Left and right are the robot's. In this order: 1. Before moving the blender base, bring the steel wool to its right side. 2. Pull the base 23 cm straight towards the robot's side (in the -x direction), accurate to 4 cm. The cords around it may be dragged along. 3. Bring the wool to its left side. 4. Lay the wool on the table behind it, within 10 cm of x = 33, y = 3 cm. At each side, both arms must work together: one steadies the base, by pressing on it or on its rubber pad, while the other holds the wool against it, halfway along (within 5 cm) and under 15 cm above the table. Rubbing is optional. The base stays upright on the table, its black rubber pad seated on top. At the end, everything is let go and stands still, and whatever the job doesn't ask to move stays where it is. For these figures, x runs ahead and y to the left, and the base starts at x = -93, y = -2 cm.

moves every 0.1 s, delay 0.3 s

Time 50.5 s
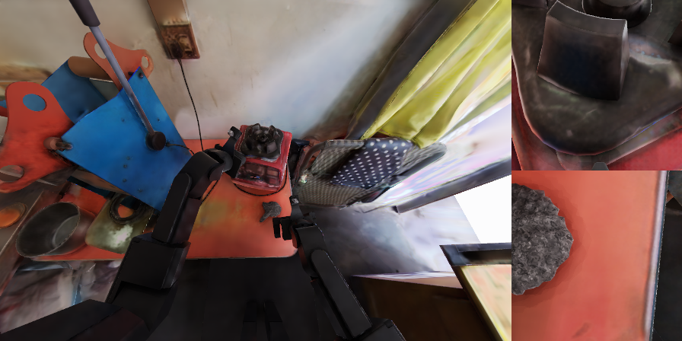C560 R535657286493586550599500515099e574606193 L493617330547563562580501440000e436608232

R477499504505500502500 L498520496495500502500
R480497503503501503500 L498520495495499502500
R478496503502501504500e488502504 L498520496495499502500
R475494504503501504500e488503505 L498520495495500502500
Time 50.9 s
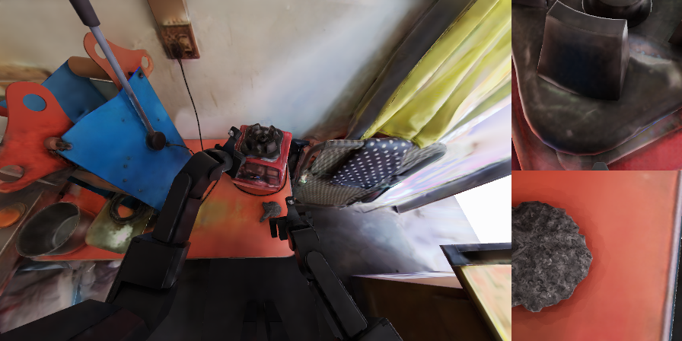C560 R532657287492582557598497518099e574606194 L493617330547563562580500440000e436608232

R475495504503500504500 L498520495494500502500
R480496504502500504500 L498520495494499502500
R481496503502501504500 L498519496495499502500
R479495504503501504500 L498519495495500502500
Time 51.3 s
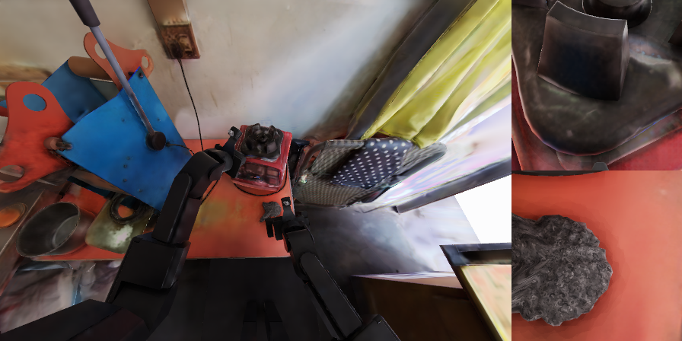C560 R528657289491579561598496519099e574607195 L493617330547563562580501440000e436608232

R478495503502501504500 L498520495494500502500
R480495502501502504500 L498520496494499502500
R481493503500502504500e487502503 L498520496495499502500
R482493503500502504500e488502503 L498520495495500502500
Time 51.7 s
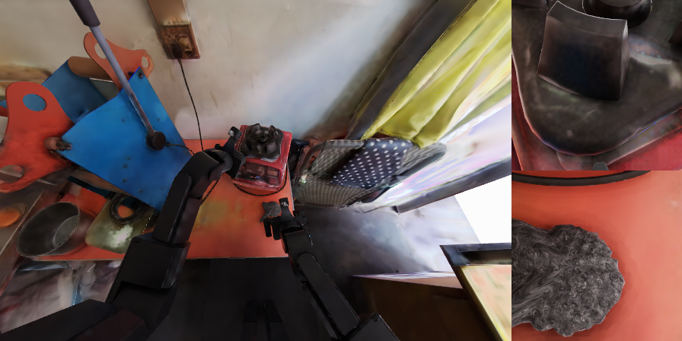C560 R527658289490577562598496520099e574607196 L493617330547563562580501440000e436608232

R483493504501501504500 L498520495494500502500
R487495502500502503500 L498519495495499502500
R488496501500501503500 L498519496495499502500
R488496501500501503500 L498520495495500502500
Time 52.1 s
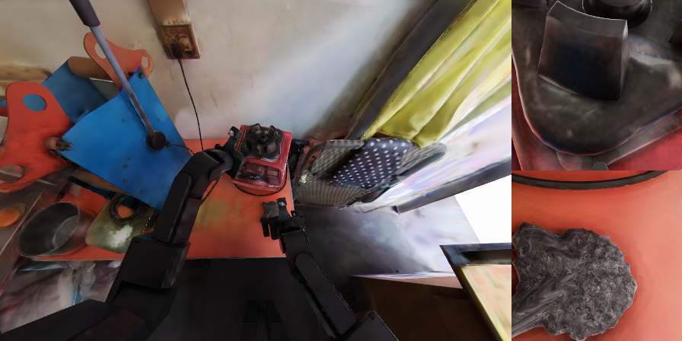C560 R526657289490577563598497520099e573607197 L493617330547563562580501440000e436608232

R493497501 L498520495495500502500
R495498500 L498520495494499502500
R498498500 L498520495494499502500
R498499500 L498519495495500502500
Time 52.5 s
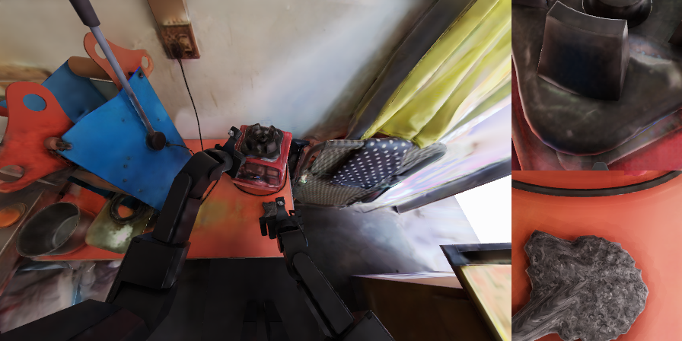C560 R523657290489577563598498519099e572607197 L493617330547563562580501440000e436608232

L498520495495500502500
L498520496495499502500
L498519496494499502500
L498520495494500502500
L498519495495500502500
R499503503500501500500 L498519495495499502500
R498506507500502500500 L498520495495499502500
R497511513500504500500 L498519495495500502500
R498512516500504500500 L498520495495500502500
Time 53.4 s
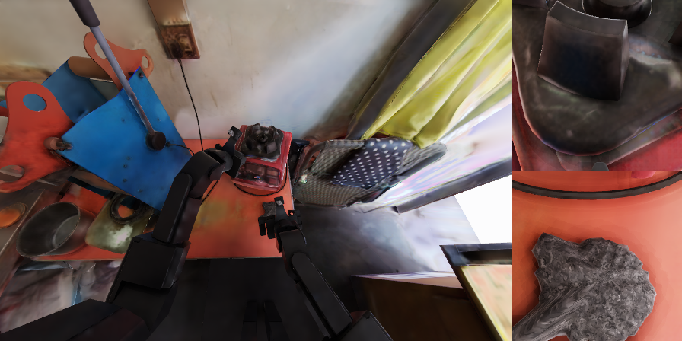C560 R522656290489577563598499518099e570608197 L493617330547563562580501440000e436608232

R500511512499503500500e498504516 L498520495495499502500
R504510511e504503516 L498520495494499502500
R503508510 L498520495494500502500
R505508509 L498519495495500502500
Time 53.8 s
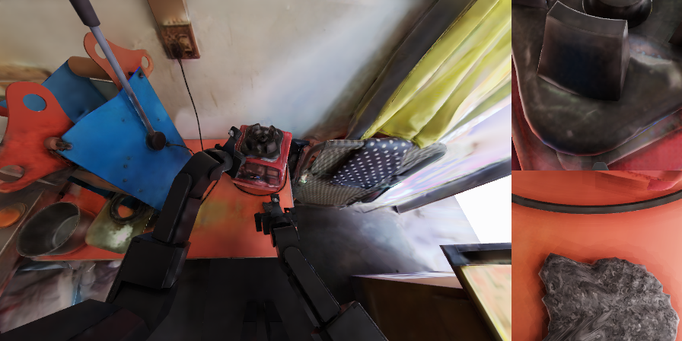C560 R520660294491577564599500515099e567609201 L493617330547563562580501440000e436608232

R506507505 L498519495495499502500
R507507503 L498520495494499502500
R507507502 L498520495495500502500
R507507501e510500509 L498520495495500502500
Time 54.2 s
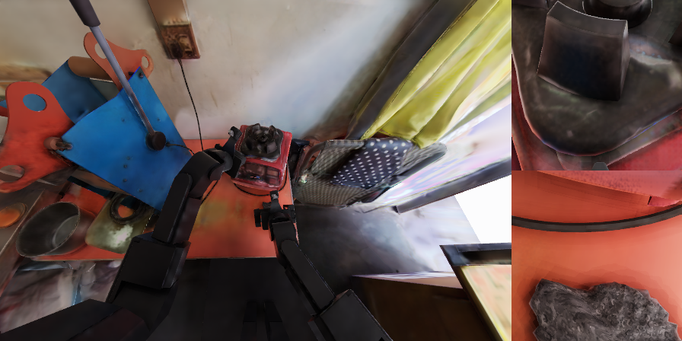C560 R519662297491577564599500514099e566610205 L493617330547563562580501440000e436608232

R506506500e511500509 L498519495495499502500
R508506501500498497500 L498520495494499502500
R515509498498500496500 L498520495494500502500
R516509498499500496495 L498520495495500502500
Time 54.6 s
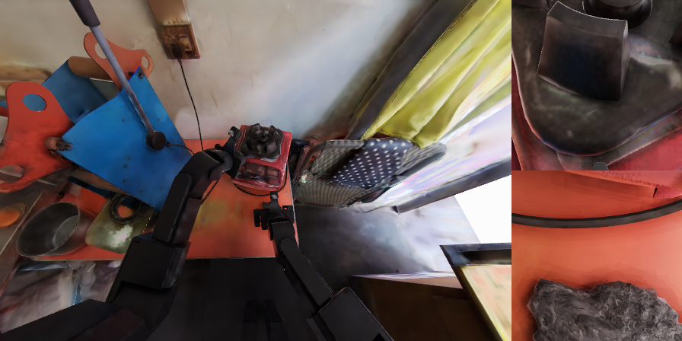C560 R518663298490577563599502513099e566610207 L493617330547563562580501440000e436608232

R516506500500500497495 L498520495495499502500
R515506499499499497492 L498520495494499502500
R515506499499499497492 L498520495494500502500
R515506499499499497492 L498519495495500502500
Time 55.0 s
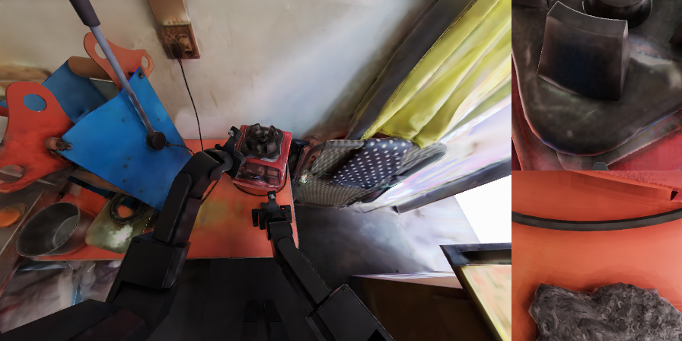C560 R517664298490577563599502513096e566610208 L493617330547563562580501440000e436608232

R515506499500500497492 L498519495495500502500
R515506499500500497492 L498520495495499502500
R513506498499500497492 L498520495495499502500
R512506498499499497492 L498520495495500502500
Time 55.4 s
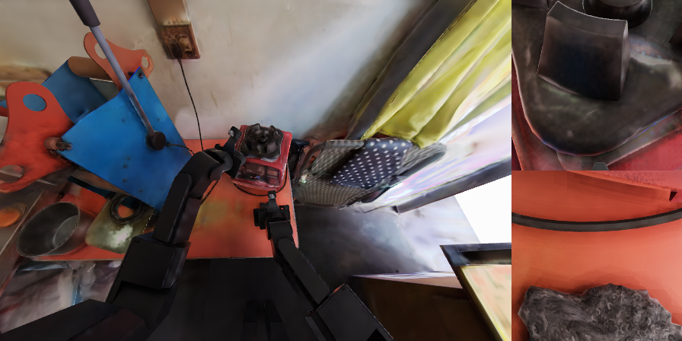C560 R517664298490577563599502513084e566610208 L493617330547563562580501440000e436608232

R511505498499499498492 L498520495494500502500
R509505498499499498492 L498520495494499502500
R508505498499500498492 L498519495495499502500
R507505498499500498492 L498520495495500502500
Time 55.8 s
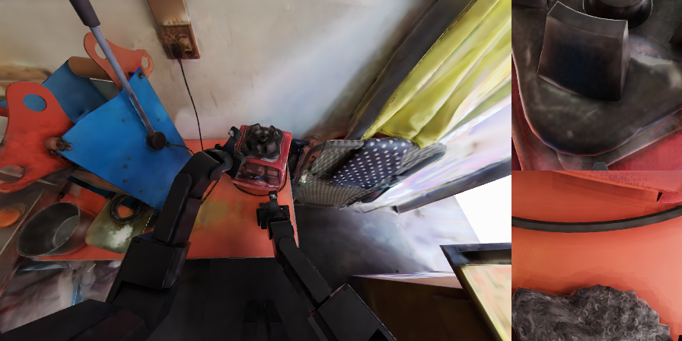C560 R519664298491577563599501513072e567610208 L493617330547563562580501440000e436608232

R506505497499500499492 L498520495495500502500
R506505497499500499495 L498520495495500502500
R506505497499500499495 L498519495495499502500
R506505497499500499506 L498520495495499502500
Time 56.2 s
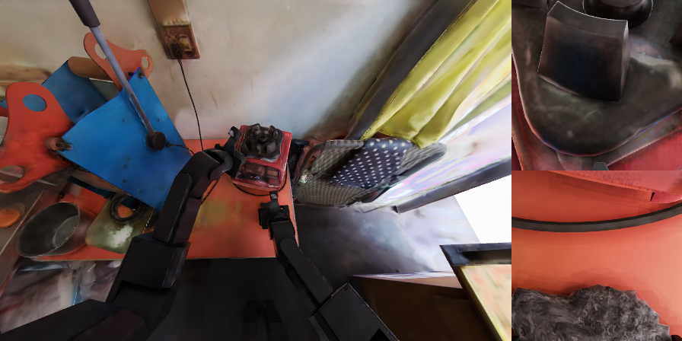C560 R519664298492577564599500513066e568610208 L493617330547563562580501440000e436608232

R506505497 L498520495495500502500
R505505497 L498520495495500502500
R505505497 L498520495495500502500
R506505497 L498520495495499502500
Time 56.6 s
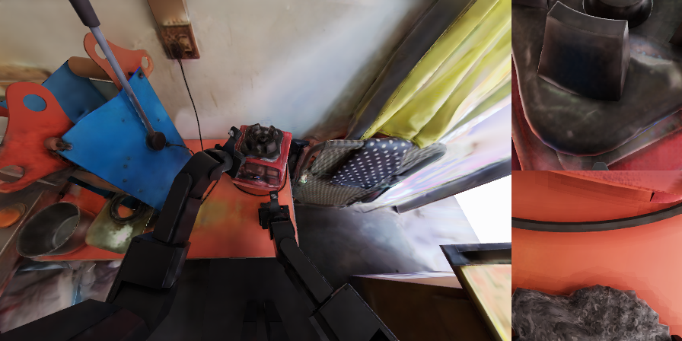C560 R519664298492577564599500513066e568610208 L493617330547563562580501440000e436608232

R506505497 L498519495495499502500
R505505497 L499520495495500502500
R505505497 L498520495495500502500
R504498496 L498520495495500502500
R502491495 L498520495495499502500
R503477494501498500500 L498520495495499502500
R503464495503496501500 L498520495495500502500
R518461493503493501500 L498520495495500502500
R531464493502490501500 L498519495495500502500
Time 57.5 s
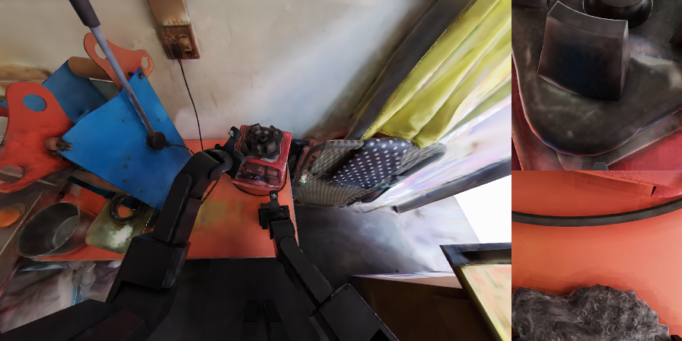C560 R519663298491578561599501513066e569610208 L493617330547563562580501440000e436608232

R543465495502490500500 L498520495495499502500
R546464498503490500500 L498520495495499502500
R544464501503490501500 L498520495495500502500
R544466504503491500500 L498520495495500502500
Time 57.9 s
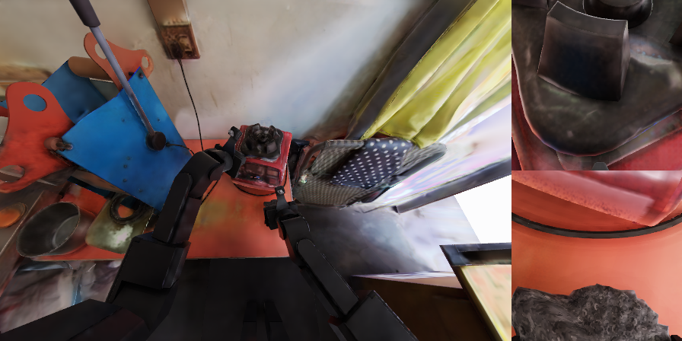C560 R524651296482578560597503525066e580608207 L493617330547563562580501440000e436608232

R535474517503494499500 L498520495494500502500
R524481530503497499500 L498519495495499502500
R513485540504499500500 L498519496495499502500
R514493541503501498500 L498520495495500502500
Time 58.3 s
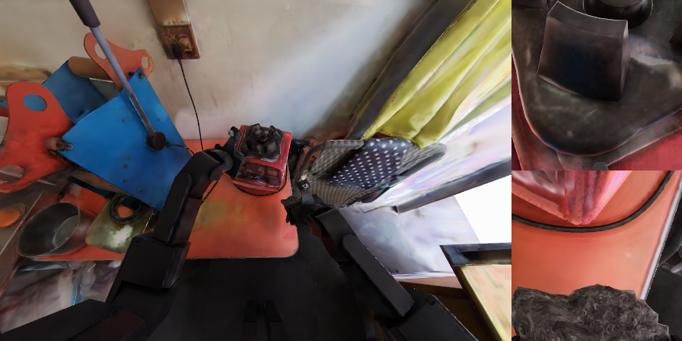C560 R539641296472578556592505539065e599602208 L493617330547563562580501440000e436608232

R515501535 L498520495495500502500
R513502534 L498520495495499502500
R513499536 L498520495495499502500
R512499536 L498519495495500502500
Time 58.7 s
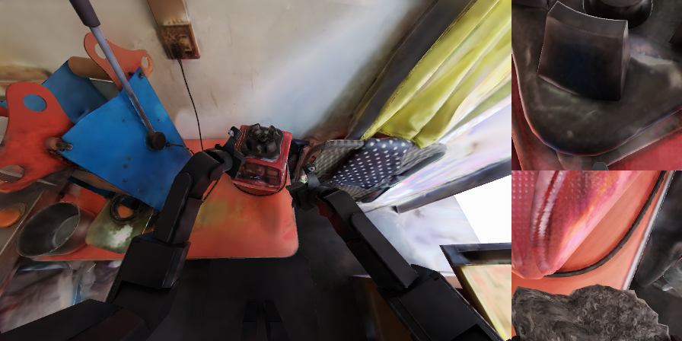C560 R542637309470576557591505541065e603601218 L493617330547563562580501440000e436608233

R509500534 L498520495495500502500
R505501530500501500506 L498520495495500502500
R501500521 L498520495495499502500
R496501516 L498520495495499502500
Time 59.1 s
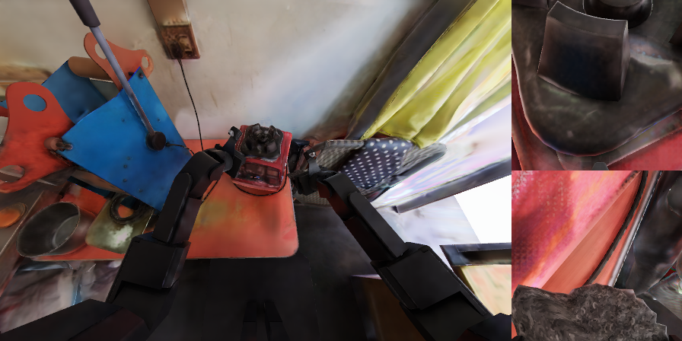C560 R546637322471577557591503541064e603600229 L493617330547563562580501440000e436608233

R491502512501501501506 L498520495495500502500
R486502511 L498520495495500502500
R483500507 L498520495494500502500
R478498504500499504500 L498520495494499502500
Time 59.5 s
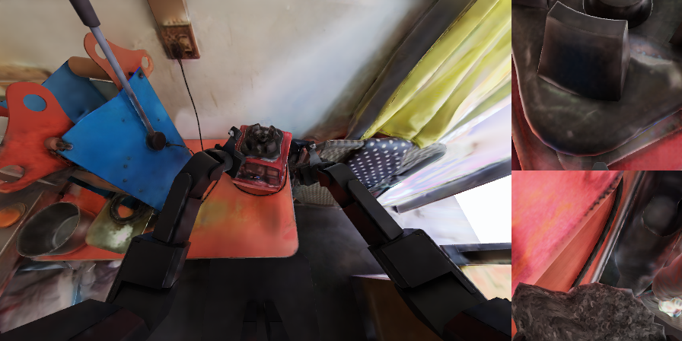C560 R549638329473577557591502540061e603600235 L493617330547563562580501440000e436608233

R477497503501499504500 L498519495495499502500
R476496504501498504500 L498519495495500502500
R474495502501498504506 L498520495495500502500
R476494502501499504500 L498520495495500502500
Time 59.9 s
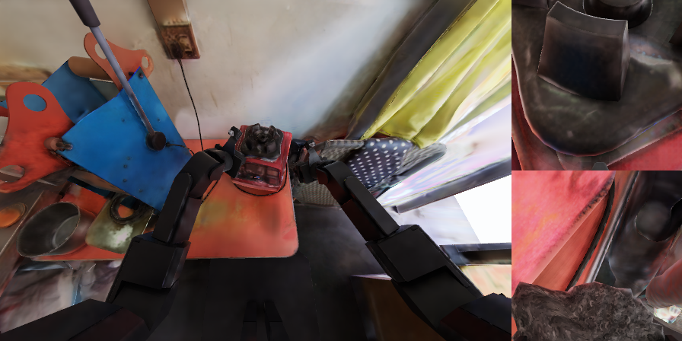C560 R549639332474577558592501540060e602600237 L493617330547563562580501440000e436608233

R476494501501499504500 L498520495495499502500
R479495501501499504500 L498520495495499502500
R481494502501499503500 L498520495495500502500
R483495502501499503500 L498520495495500502500
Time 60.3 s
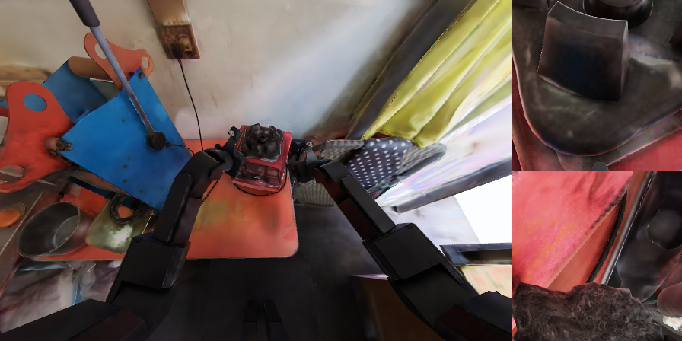C560 R545639332472577557591503541059e600600238 L493617330547563562580501440000e436608233

R482494502501499503500 L498520495495499502500
R483495501501499503500 L498520495495499502500
R483495501501499503500 L498520495495500502500
R486496501 L498520495495500502500
R487496501 L498520495495500502500
R487496501 L498520495495499502500
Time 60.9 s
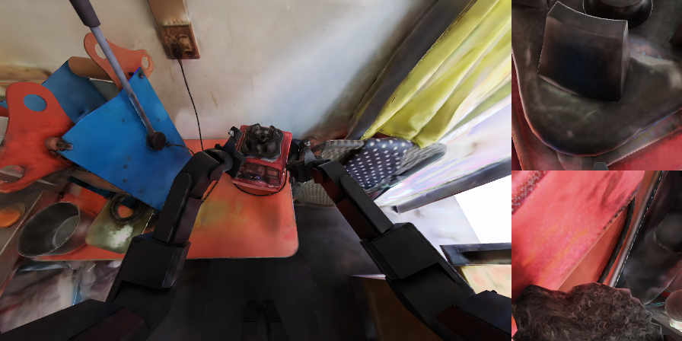C560 R544639332472577557591503541059e600601238 L493617330547563562580501440000e436608233

R487496501 L498520495495499502500
R487496501 L498520495495500502500
R487495501 L499519495495500502500
R488495500 L498520495494500502500
R488495500 L498520495494500502500
R488496500 L498520495495499502500
R488496500 L498520495495499501500
R488496500 L499520495495500501500
R492495498 L499520494495500502500
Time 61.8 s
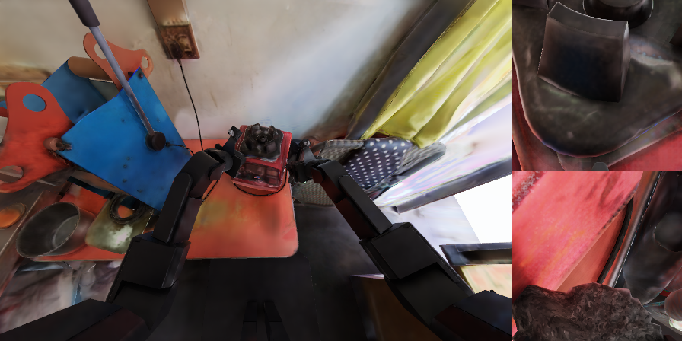C560 R544639332472577557591503541059e599601239 L493617330546563562580501440000e436608233

R496495495 L498520495494500502500
R504493490501500501500 L499516494494500502500
R512492485 L498511495495500502500
R511495470500500500506 L499505495495500501500
R514503458 L499498495496500501500
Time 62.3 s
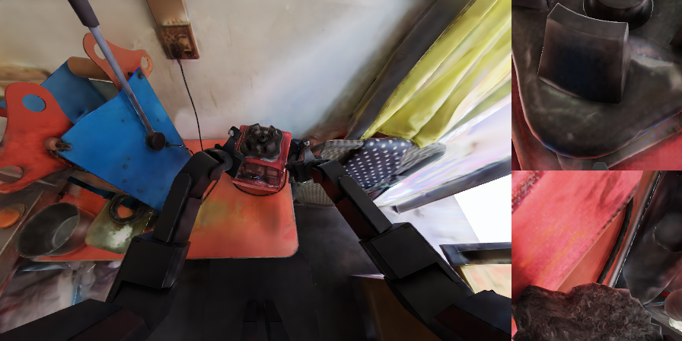C560 R544638333472577558591503541058e599601238 L493617330546563562580501440000e436608233

R517504462499501496506 L499496496
R518502465500501496500 L500491498
R500500500500500500506 L500500500
R500500500500500500500 L500500500500500500500
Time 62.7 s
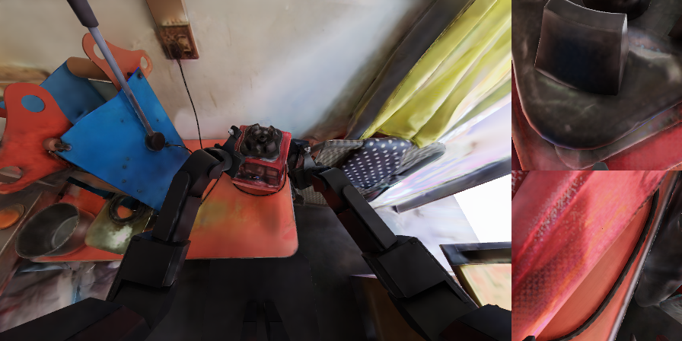C560 R540636323468575558591507542053e599602231 L492617329545567559580499440000e436607233

R505499503501501499506 L499502499
R503500496
R503500496500500499506
R503500496
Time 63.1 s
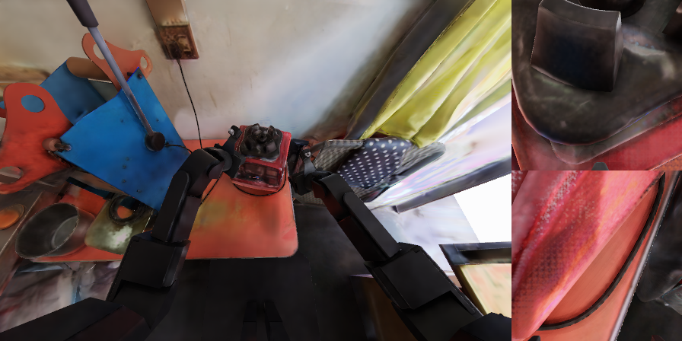C560 R540636320468575558591507541048e600602228 L492617328545568558580499439000e436607233

R503500496500500500506
R503500496
R503501496499500499506
R504502495
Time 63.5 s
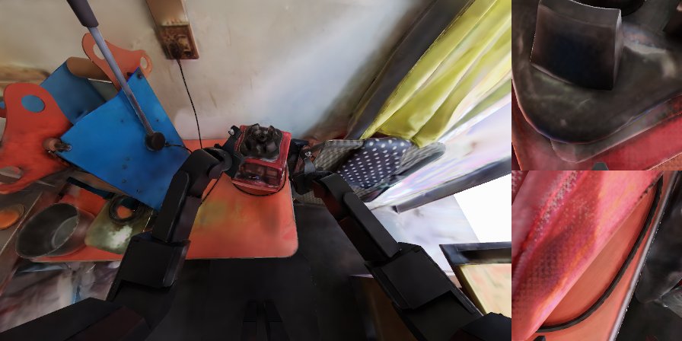C560 R540636321468575558591507541044e600602228 L492617328545568558580499439000e436607233

R503502497500500500506
R503501498
R504501499499500499506
R503500500
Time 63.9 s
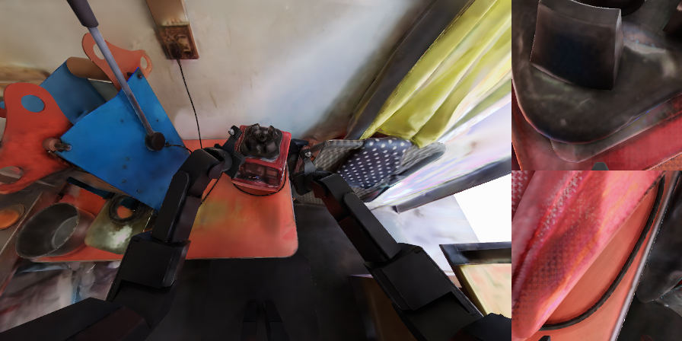C560 R540636320468575558591507541039e600602228 L492617328545568558580499439000e436607233

R502499501501500500506
R502499501
R502501500500500499506
R503501500
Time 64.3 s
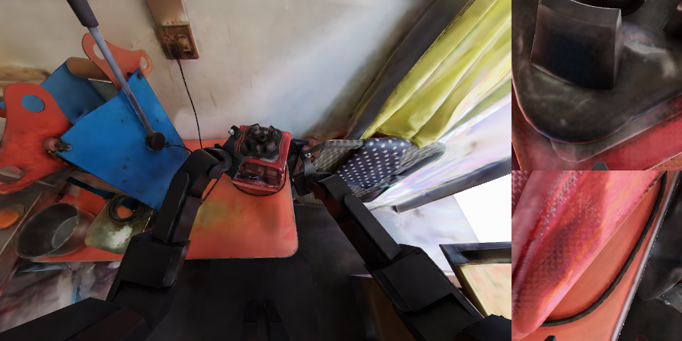C560 R540636319468575558591507541035e600602227 L492617328545568558580499439000e436607233

R502501500500500499506
R502500500
R502500500500500500506
R502500501
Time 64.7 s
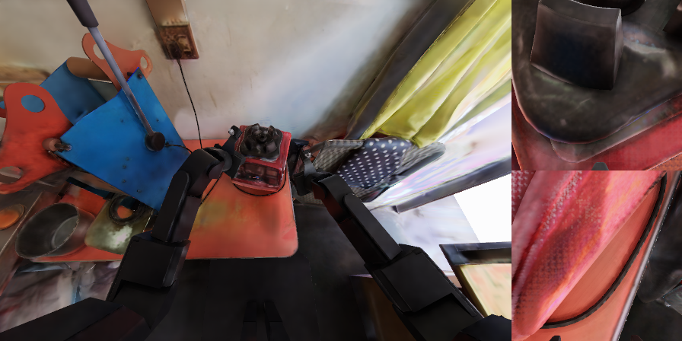C560 R540636319468575558591507541030e600602227 L492617328545568558580499439000e436607233

R502501500500500499506
R502501500
R502500500500500500506
R502500500
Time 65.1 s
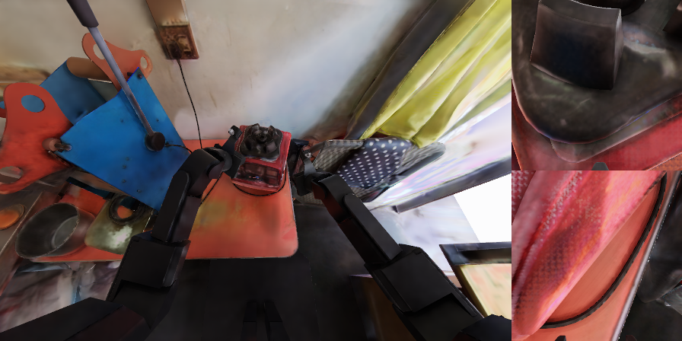C560 R540636319468575558591507541026e600602227 L492617328545568558580499439000e436607233

R502501500500500499506
hold
R500500500500500500506
hold
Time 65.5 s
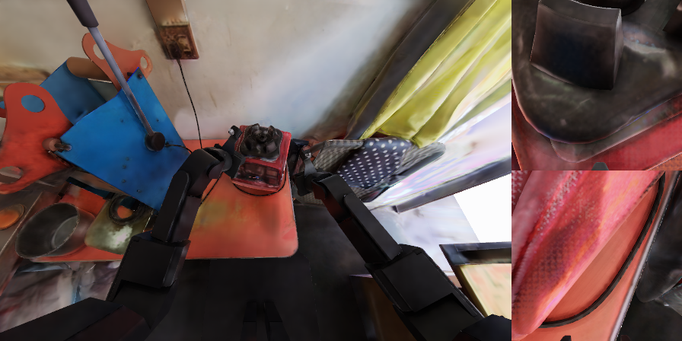C560 R540636319468575558591507541021e600602227 L492617328545568558580499439000e436607233

R500500500500500500506
hold
R500500500500500500506
hold
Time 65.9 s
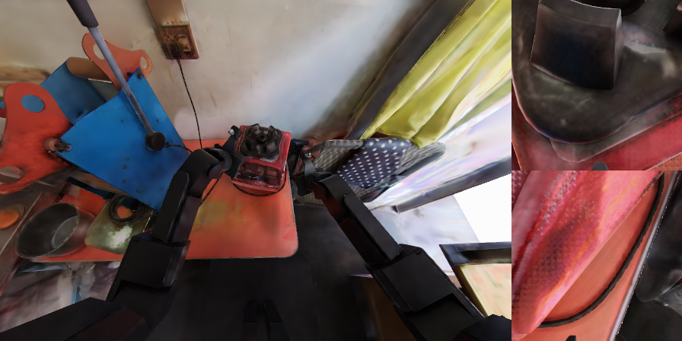C560 R540636319468575558591507541016e600602227 L492617328545568558580499439000e436607233

R500500500500500500506
hold
R500500500500500500506
hold
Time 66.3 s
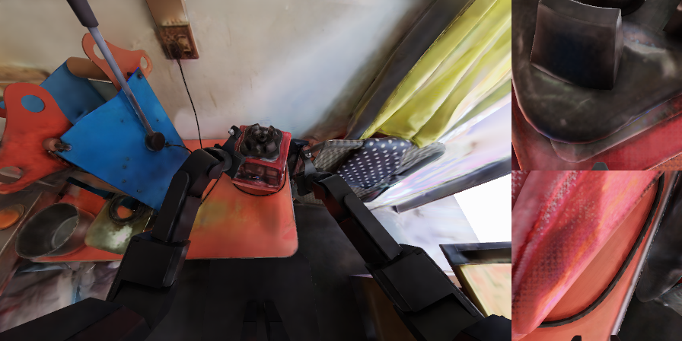C560 R540636319468575558591507541012e600602227 L492617328545568558580499439000e436607233

R500500500500500500506
hold
R500500500500500500506
hold
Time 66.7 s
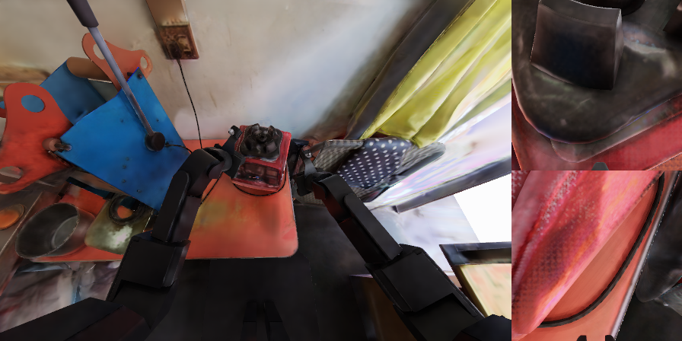C560 R540636319468575558591507541007e600602227 L492617328545568558580499439000e436607233

R500500500500500500506
hold
R500500500500500500506
hold
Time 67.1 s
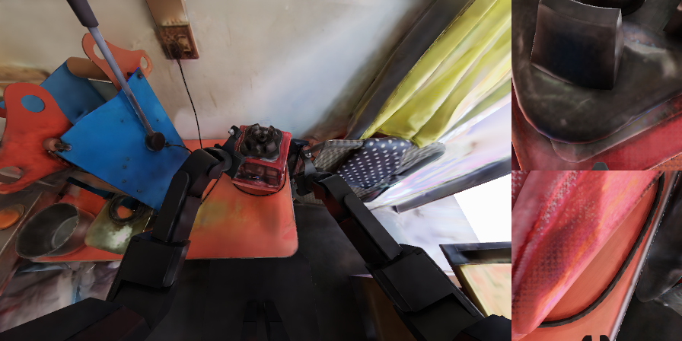C560 R540636319468575558591507541003e600602227 L492617328545568558580499439000e436607233

R500500500500500500506
hold
hold
hold
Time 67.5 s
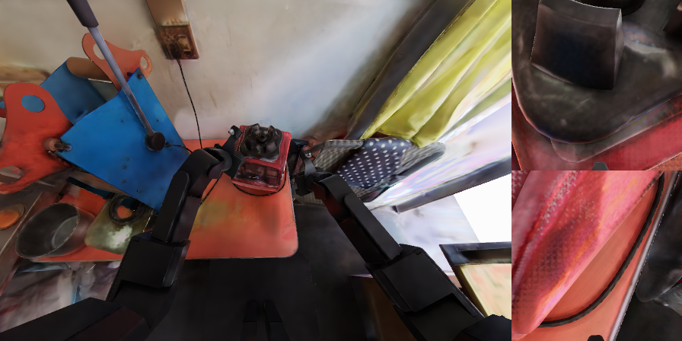C560 R540636319468575558591507541000e600602226 L492617328545568558580499439000e436607233

R507501493498502499514 L500495498
R513503485496504498511 L500490496
R519504476495507498530 L499484493
R523504472495508497523 L498479491502499499500
R519502476496506497513 L499481490
R520501477496506497525 L494487483503497498500
R522500476496507497524 L489490477504495497500
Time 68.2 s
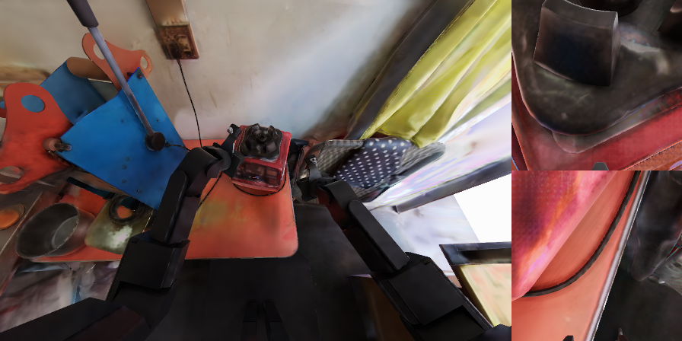C560 R546638313474579555594506534025e602601222 L491614327544569558580499440000e436608232

R520501476496506497514 L488493475503495498500
R520503475495507497524 L485492475503495499500
R520501478495507498523 L483491476505494499500
R519501478496506498513 L483493475504494499500
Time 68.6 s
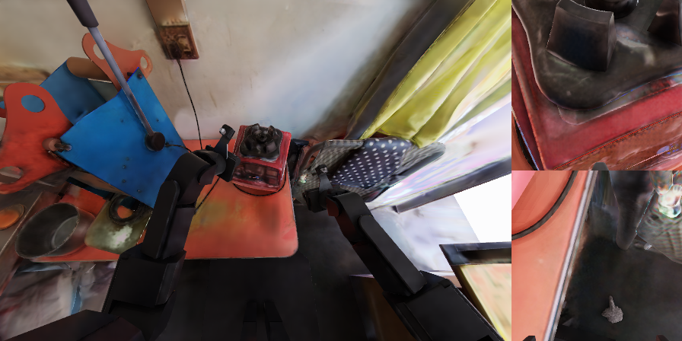C560 R554640303483584551597504525054e604600212 L489609321543565562583498444000e436608225

R512500487498504498500 L491497483501497499500
R509500490498503499524 L492495489502497500500
R509500491499503499524 L491494489503497500500
R511501488498504498514 L492497485502497500500
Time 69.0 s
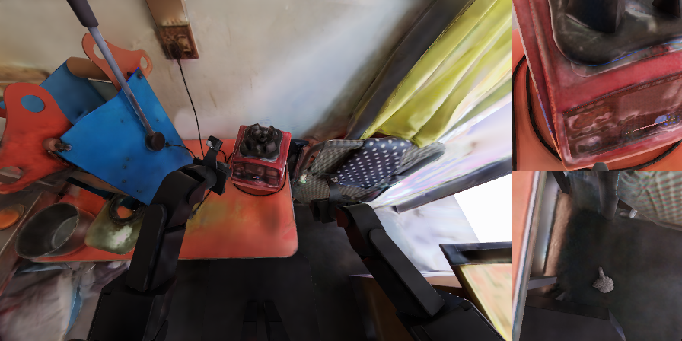C560 R562641294490588546599502517076e606597205 L483607312539562568587498451000e435608213

R509501489498503498500 L493498488501498500500
R506499494499502499500 L494497491501498499500
R507499495 L494497492502498500500
R507500494499502499500 L495498491
